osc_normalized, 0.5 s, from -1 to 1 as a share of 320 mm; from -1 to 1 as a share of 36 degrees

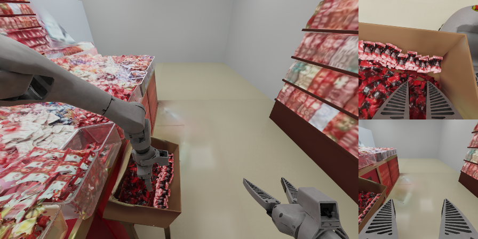R 340 -260 103, 93 1 -37, 2 -100 1, 119. L 450 166 -89, 1 -1 -100, -99 -13 -1, 41. Base. Camera 47 28 550, 83 0 -55, 0 -100 0

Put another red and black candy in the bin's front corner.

[0.000, 0.000, 0.000, 0.000, 0.000, 0.000, -0.99, -0.016, -0.024, -0.086, -0.001, 0.004, -0.036, 0.31, 0.000, 0.000, 0.000]
